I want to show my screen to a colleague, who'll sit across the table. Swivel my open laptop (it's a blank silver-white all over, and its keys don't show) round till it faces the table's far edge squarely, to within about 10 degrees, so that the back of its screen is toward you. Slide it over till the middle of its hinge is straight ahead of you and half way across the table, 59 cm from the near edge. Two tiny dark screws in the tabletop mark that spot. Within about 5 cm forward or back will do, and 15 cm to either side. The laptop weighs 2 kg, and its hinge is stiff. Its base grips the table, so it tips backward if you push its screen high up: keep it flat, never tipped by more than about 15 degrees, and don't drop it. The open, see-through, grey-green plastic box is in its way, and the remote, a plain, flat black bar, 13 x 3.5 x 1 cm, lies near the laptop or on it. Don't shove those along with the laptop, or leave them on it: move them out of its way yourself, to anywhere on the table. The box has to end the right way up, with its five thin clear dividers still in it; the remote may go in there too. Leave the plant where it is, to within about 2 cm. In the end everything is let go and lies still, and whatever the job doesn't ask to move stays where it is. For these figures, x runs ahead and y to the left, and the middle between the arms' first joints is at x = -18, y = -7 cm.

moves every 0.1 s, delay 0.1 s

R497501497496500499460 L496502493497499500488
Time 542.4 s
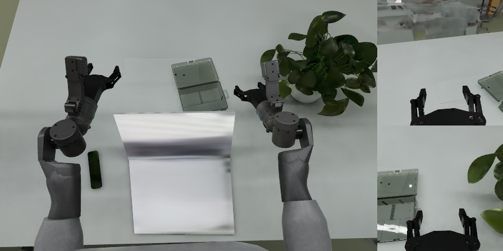C569 R551692363485557581599501517072e564653229 L438665361513528595599497487072e430657219

R494502494492500498460 L492505485495498500488
R488499493489499497469 L486506476492497500491
R485499491486498497488 L483509471490497500500
R483498491485498497500 L481507469490496500500e490498482
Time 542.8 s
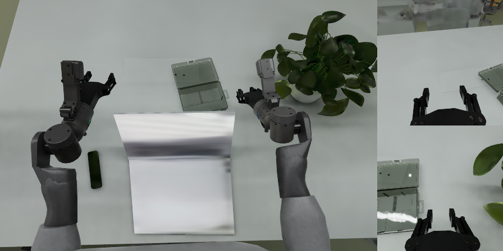C569 R548694359487569571599501517032e563653232 L435667354510537592599496490061e429657215

R483497491484499496500 L481508468489496500500e490497483
R483498491484499496500 L481508468489496500500
R483499492485499497500 L481507469490496500500
R490502489482499494500e562458551 L484509468490496500500
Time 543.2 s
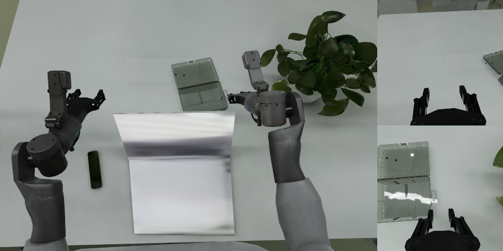C569 R540694355487582555598503519031e564650241 L427671342506551586600495496060e427656209

R491503484478499492500e556447560 L487511468489496500500
R495506481476499491500e542449557 L490514468489496500500
R501508479476499490500e530452553 L493515468489496500500e500498487
R508507483482500491500e523460540 L494516467489496499500e499497487
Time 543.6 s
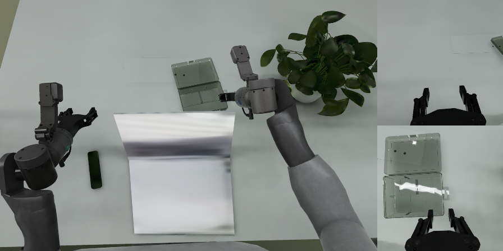C569 R533694353487589543598505521031e576641253 L422676329501564577600495503060e427656204

R512503490489500492500e518469528 L493515467489496500500
R512500499496500495500e513480515 L495517468489496500500
R505499502 L498518469489497500500
R502500501 L499521468488497502500e469487486
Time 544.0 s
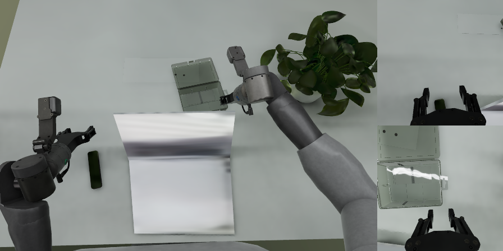C569 R535695350493595531598501521031e582631262 L421683316498575566599494510060e424654198

L503522469489497501500
Re510486507 L505522470489498500500
Re513482509 L506521471490498499500e492494491
R505498502 L502513482494499501500
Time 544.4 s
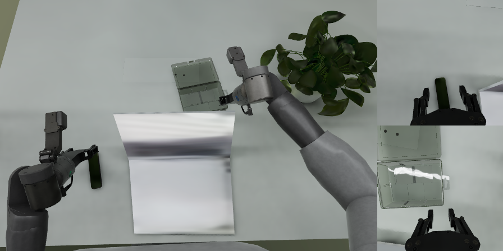C569 R535695349492595530598501520031e584629263 L421691304495585553599497515060e417651194

L503511485494499501500
L504511485494498500500
Re509483508 L505511485495498499500e495497496
Re510481509 L504510487496499499500e490495496
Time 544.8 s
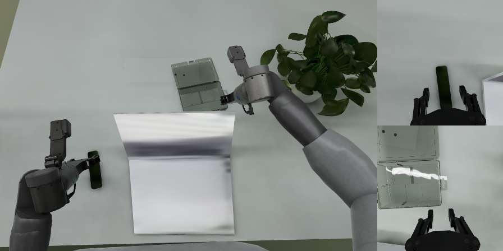C569 R535695349492595530598501520031e585627264 L422696297493589546598499518060e416650192

R504499502 L500507491497500501500
L501505493497500500500
R498501499 L502505493497499500500e487494500
Re506486507 L501505493e480492500
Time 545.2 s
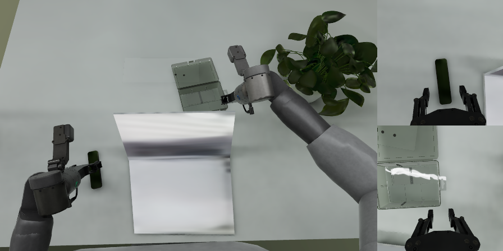C569 R535695350493595531598500521031e587623266 L423698294492591542598499519060e414649191

Re507484507 L500506492497500501500
R505499502 L502506492497500500500
L502504495e483492502
L501502497e481492503
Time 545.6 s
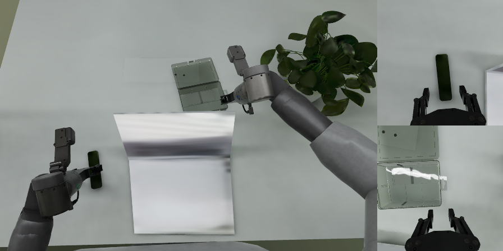C569 R535695350493595531598500521031e589620267 L423700292492592539598500520060e410647191

L499502497
L501501499
hold
hold
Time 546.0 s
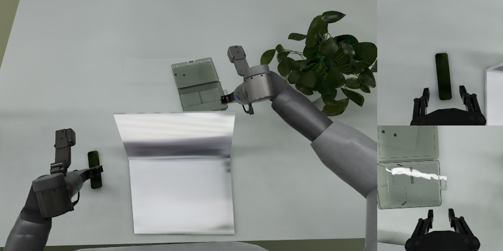C569 R535695350493595530598501521031e589619267 L423700291492592539598501520060e406645192

hold
hold
R499507501 L501508501499499500500
R498513503 L502517503
R497522504 L501526507500498499500e487497511
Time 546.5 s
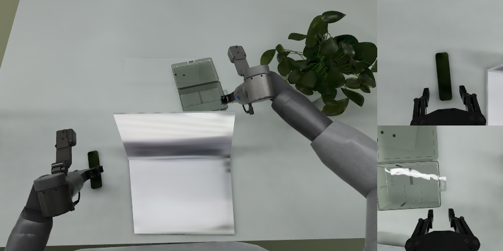C569 R536696351493595531598501520031e588619268 L423702291491592538598501521060e405645192

R496528506 L500532510e484496514
R497531506 L496528509
R497530506 L498521508
R498523505e487500507 L498513506
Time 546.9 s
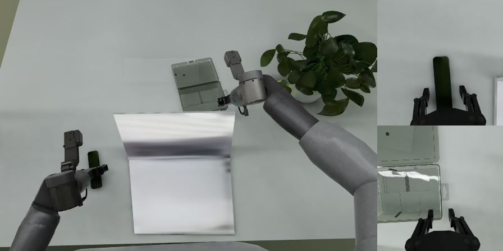C569 R535707354493595531598501520031e583621270 L423713294492592538598500522060e402644196

R498517503e490498507 L498508504
R499507503500500499469 L499504503500500501460
R499502501500500499469 L499501502500500501460e496498504
R499499500500500500481 L500500501500500500471e496498503
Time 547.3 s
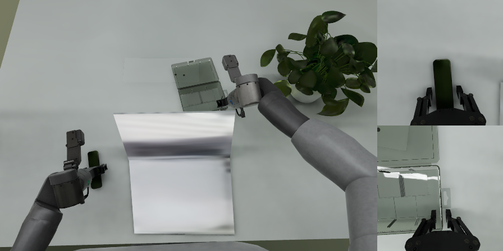C569 R534712355493595530598500520010e580621272 L423716296491592538598500522041e402645198

L500499501500500500487
L500499501500500500487
L500500501500500500487
R499495499 L500495500
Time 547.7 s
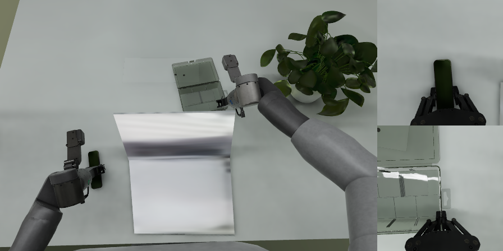C569 R534712355493595530598500520001e580621272 L423716296491592538598501522034e401644199

R499490498 L500490499
R499479497 L500479497
R499471497 L501472495
R499474499 L501475497
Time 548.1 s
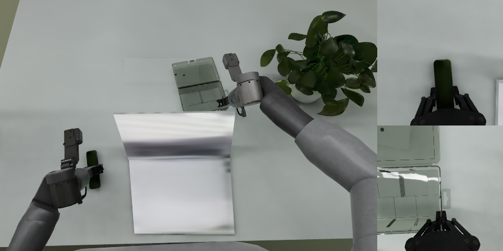C569 R534707353494595529598500520001e582620271 L423711295491592537598501522034e401644198

R499481500 L500483498e490493499
R499491500 L500492498e489493501
R499496501 L499497499
hold
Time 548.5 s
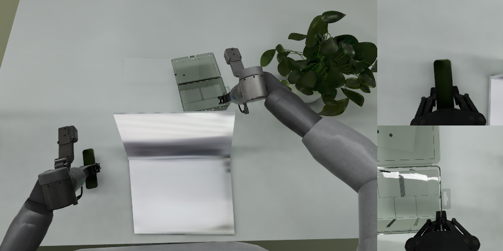C569 R534702353493595530598500520001e585619270 L423705294491592538598500522034e399642198

hold
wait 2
R506499498501499500499 L496500501500505500490
R512500496501498500499 L491500503500510500490
R524502491500497500499 L482501506500514501490
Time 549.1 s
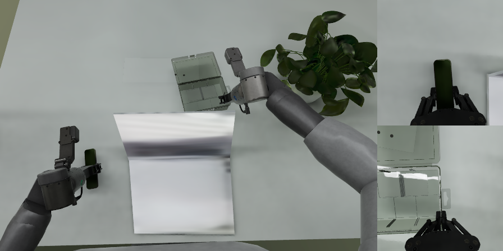C569 R535701353493595531598500521001e587618269 L423705294494592538599499517034e396640198

R530503487499496500499 L479501507500518501490e457462513
R536503486499496499499 L476501507500519502490e454454517
R534503486500495499499 L476501506500519503490
R534503486500495500499e525483487 L478502507500519502490
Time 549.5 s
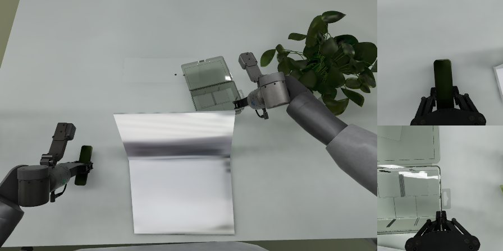C569 R547701348491595531596500527001e596615264 L417705297504592539600499491034e381626203

R534503486499496500499e523482487 L478502508500519501490
R536501488500496499499 L476503508499519501490
R534501488500495500499 L475504508499519502490
R534502486499495500499 L474510509500517502490
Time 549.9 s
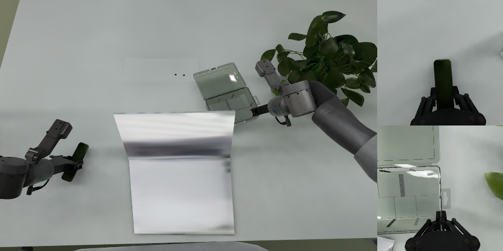C569 R560702343489595530594500533001e605609259 L409706300515592536593499463034e373613210

R534501487500496499499 L474516510500515501490
R533501485500497499499 L478520508500507500490
R531501481500497500499 L483520508
R529501477 L493516504
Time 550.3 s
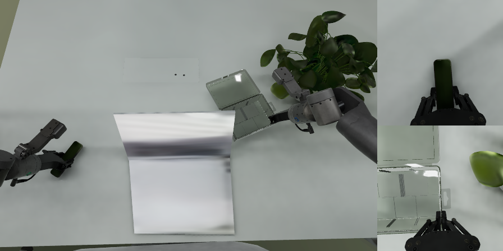C569 R573702337488595529592500539001e612604252 L400713303520592534585500448034e372611215

R527502474499498500499 L497510502
R521503469 L500504501500500500522
R518502467499501500499 L500502501500500500522
R512503464 L500500501500500500517
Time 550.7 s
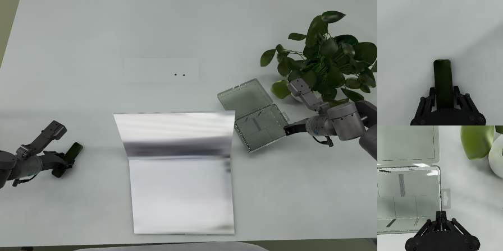C569 R583702327487595529591500541001e617599243 L399716304520592534586500448044e373614216

R509503462499502500499
R506502461499503500499 L498493498
R506502461499503500499 L496486495
R507502464499503500499 L499474495500503499500
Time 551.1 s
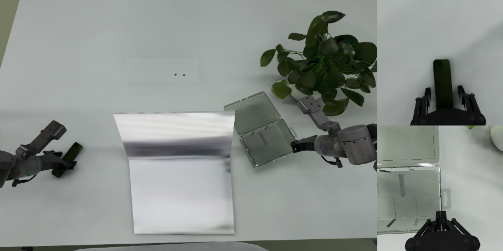C569 R587702313488595530593500537001e621594233 L399715303521592533586500449054e372612215

R510503466499504500499 L504467494500506498500
R508502476 L504474497501505498500
R511503475499503500499 L512481501500509496500
R515502472500504500499 L523482504499514493500
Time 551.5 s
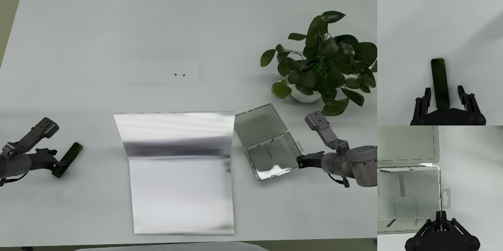C569 R589703303489595529594500533001e623589226 L400705302524591533583498444054e369602215

R523503467499505500499 L526479512500515492500
R525503469499506500499 L527481513501515492500
R528503474499506500499 L528482514501515491500
R529504476499506500499 L528482513500515491500
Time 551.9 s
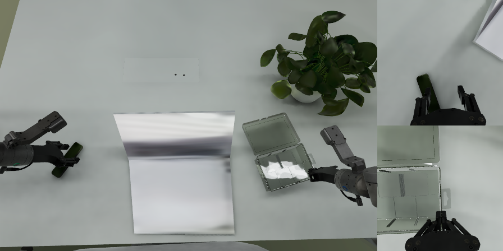C569 R598703292491595531597500526001e624582219 L412697303543588522566487426054e370605219

R532505478499506499499 L528482514500515491500
R533505478499506499499 L528482515501515491500
R533508480499506500499 L528482514501515491500
R533510480499506500499 L529482514500515492500
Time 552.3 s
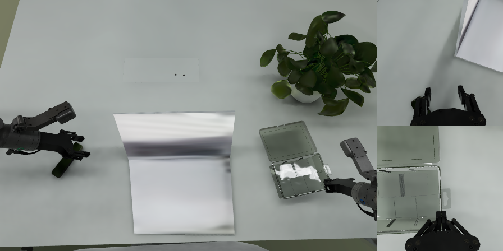C569 R610704284494595532598500518001e624578215 L424690307557581510545479413054e373613226

R526516483499505500499 L529483514500515492500
R518519487499503500499 L527483514501514492500
R508514492 L517489510501509495500e505498522
R504509495 L514491508500507496500e503493520
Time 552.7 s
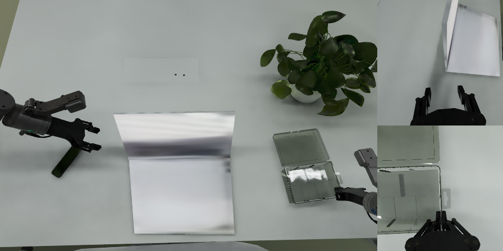C569 R619709279496595532599500513001e624578215 L435684311567574497524475406054e378618236

R501506498 L511493506499508496500
R500506497 L513492507500508496500
R500505498 L511493506500506497500
R501504498 L507495504500504498500
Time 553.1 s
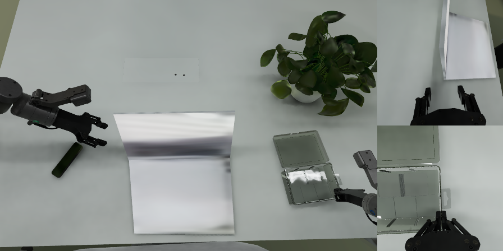C569 R619711278495595532599501513001e624579216 L440681313570570489512473404054e380616244

R501502498 L505497503500503499500
R501502498 L506496503500503498500
R500502498 L507496503500504498500
R500501498 L506496503500504499500
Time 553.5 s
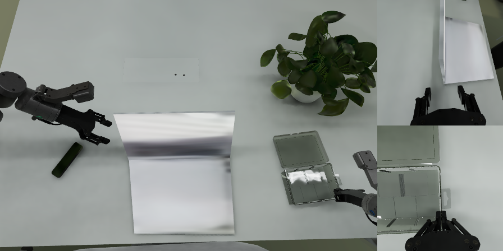C569 R619712278496595531599500513001e624579216 L442680314572568486506473404054e380612248

L506496503500504499500
L504497502
hold
hold
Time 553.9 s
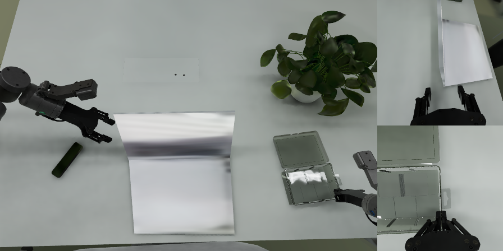C569 R619712278496595531599500513001e624579216 L444678314572567482502473404054e381609251

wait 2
R500501499500500500531
R500501499500500500531
R500500501500500499524
R500499502500500499507
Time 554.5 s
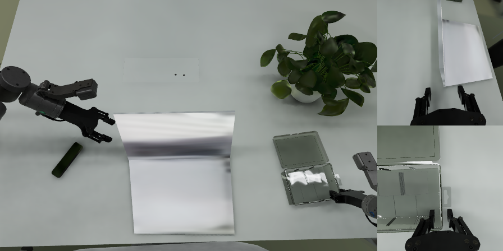C569 R619712277496595531599501513028e624579216 L444678314572567482502473404054e381609252

R500499502
R500499502
hold
R501491499 L506506498
R501483496 L512511496
